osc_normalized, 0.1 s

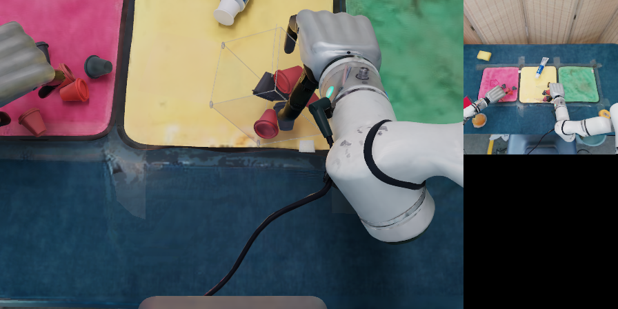R 432 -65 115, 5 51 -86, 99 -10 -1, 82, tips -13 80 141, -19 147 150, -26 80 94, -40 82 78, -56 82 70. L 435 255 55, -5 -4 -100, 63 -78 1, 44, tips 13 91 129, 31 128 146, 28 79 83, 42 83 73, 66 79 80. Camera -7 1 851, 43 0 -90, 0 -100 0

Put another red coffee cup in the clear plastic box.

[0.000, 0.000, 0.000, 0.000, 0.000, 0.000, -0.37, 0.000, 0.000, 0.000, 0.000, 0.000, 0.000, 0.000, 0.000, 0.000, 0.000, 0.000, 0.000, 0.000, 0.000, 0.000, 0.004, -0.003, -0.055, 0.000, -0.004, -0.012, 0.17, 0.000, 0.000, 0.000, 0.000, 0.000, 0.000, 0.000, 0.000, 0.000, 0.000, 0.000, 0.000, 0.000, 0.000, 0.000]
